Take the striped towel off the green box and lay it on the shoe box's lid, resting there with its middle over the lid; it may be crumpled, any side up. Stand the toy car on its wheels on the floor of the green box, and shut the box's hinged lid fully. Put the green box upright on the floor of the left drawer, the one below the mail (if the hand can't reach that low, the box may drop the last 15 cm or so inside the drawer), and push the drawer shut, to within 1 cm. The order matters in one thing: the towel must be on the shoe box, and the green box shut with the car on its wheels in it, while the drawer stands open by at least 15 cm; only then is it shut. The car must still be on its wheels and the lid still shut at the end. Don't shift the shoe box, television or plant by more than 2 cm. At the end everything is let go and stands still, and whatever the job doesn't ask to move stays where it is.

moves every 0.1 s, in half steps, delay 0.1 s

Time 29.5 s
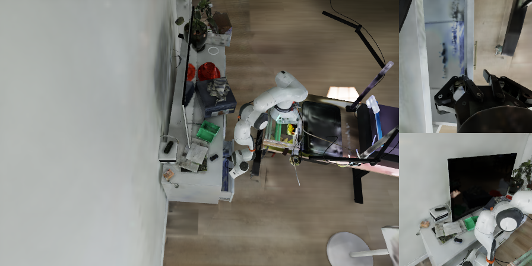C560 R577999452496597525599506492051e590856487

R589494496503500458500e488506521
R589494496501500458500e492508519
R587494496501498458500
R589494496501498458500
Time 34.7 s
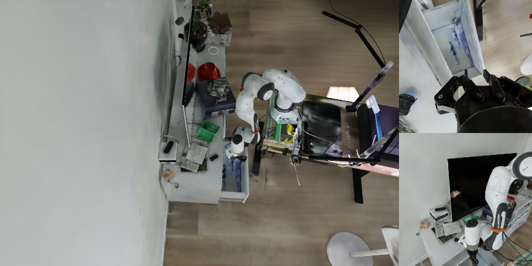C560 R574958451514599495590485458051e587797505

R483386526472552497500
R475386525474552499500
R467388526474552501500
R449398526477552511500
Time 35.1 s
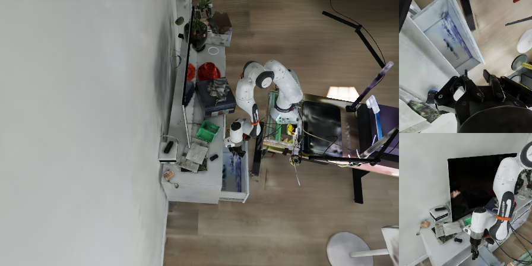C560 R571945454513597478577476440051e588788519

R430406528480550518500
R417430525487540527505
R407450522494532532505
R413466518500524532505
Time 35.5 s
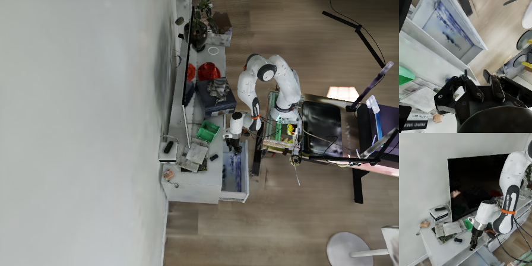C560 R561934457498594466564475428054e591782524

R410478510504518535500
R407484503506516537500
R407488501506514535500
R409504500505510531505
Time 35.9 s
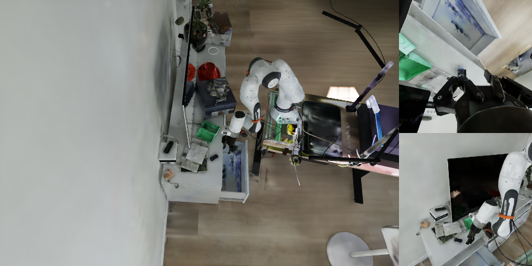C560 R550933460481593468561486422056e594781514

R418520497503506527505
R424536499503504523500
R437540501504502519500
R452544499503500512500
